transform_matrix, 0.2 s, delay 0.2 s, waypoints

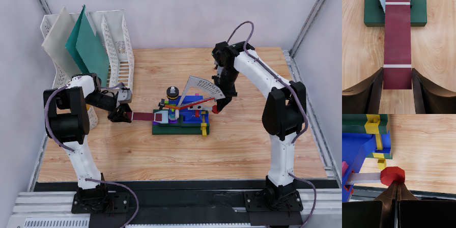R 329 -135 126, -4 12 -99, -2 -99 -12, 0. L 329 220 68, -2 -83 -56, -100 2 1, 35. Camera -200 51 920, 53 0 -85, -1 -100 -1
right matrix: 0.999 -0.022 -0.037 0.329 -0.018 -0.992 0.122 -0.135 -0.040 -0.122 -0.992 0.126; gripper: 0.000
left matrix: -0.002 -1.000 -0.022 0.329 -0.556 0.020 -0.831 0.220 0.831 0.011 -0.556 0.068; gripper: 0.035

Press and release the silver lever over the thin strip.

right matrix: 1.000 -0.026 -0.010 0.337 -0.025 -0.993 0.119 -0.138 -0.013 -0.118 -0.993 0.115
left matrix: -0.014 -1.000 -0.003 0.336 -0.520 0.009 -0.854 0.194 0.854 -0.010 -0.520 0.064; gripper: 0.000
